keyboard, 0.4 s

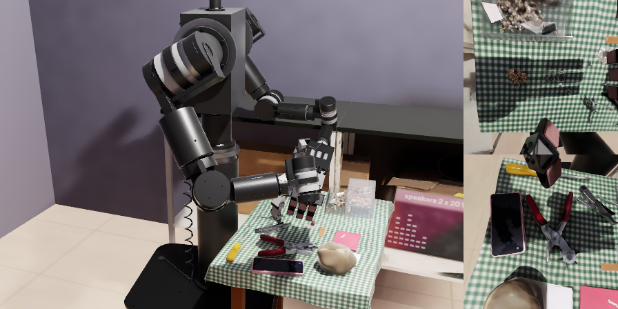R 187 827 1587, -74 37 56, 62 70 36, 117, tips -36 85 168, 63 209 226, 58 237 201, 56 254 168. L 281 828 1946, -93 36 -7, -32 -70 64, 117, tips -32 -93 162, 49 -217 212, 48 -242 185, 41 -259 153. Base. Camera 945, 0 34 94, 100 0 0

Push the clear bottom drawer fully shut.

R> x1 L> d14 f7 w62 i3 q3 l9 x1 ring 1 0 0 B 0 0 -0.1
